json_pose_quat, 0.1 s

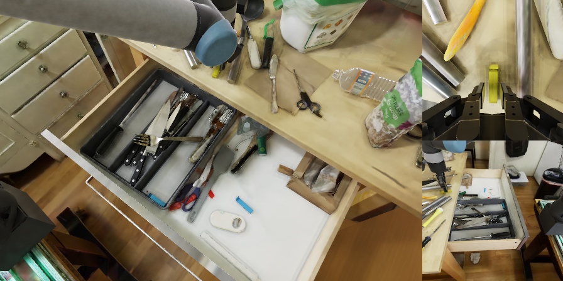R 666 -122 253, -1 1 -100, 33 -94 -1, 23. Camera 241 -459 833, 35 29 -89, 65 -76 0
{"arm": {"position": [0.666, -0.122, 0.253], "rotation": [0.004, -0.986, -0.169, 0.004], "gripper": 0.023}}

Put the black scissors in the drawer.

{"arm": {"position": [0.667, -0.123, 0.271], "rotation": [0.002, -0.986, -0.170, 0.001], "gripper": 0.024}}
